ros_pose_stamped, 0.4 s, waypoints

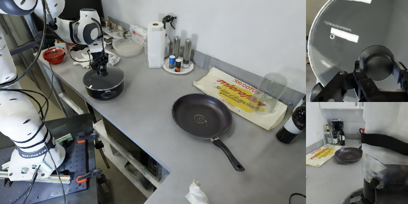R 296 422 150, 0 0 -100, 71 70 -1, 46. Camera 322 -529 779, 21 69 -70, 96 -29 0
pose: {position: {x: 0.2963, y: 0.4220, z: 0.1497}, orientation: {x: -0.387, y: -0.922, z: 0.002, w: 0.002}}
gripper: {position: 0.0463}

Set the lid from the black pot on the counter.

pose: {position: {x: 0.2975, y: 0.4214, z: 0.1782}, orientation: {x: -0.385, y: -0.923, z: 0.002, w: 0.003}}
gripper: {position: 0.0060}
